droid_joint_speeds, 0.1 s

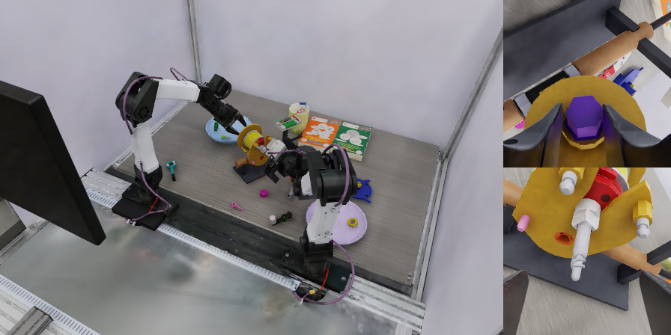R joints 32 84 20 54 -31 -37, 277 -41 133, 42 89 -14, 80 -29 53, 86. L joints -15 92 64 -27 17 -78, 359 121 138, 44 -43 -79, 69 -39 61, 27. Camera -623 -412 1006, 65 33 -69, 45 -89 0

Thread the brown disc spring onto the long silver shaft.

[0.00, 0.00, 0.00, 0.00, 0.00, 0.00, 0.00, -0.01, -0.01, -0.02, 0.00, 0.05, 0.00, 1.00]
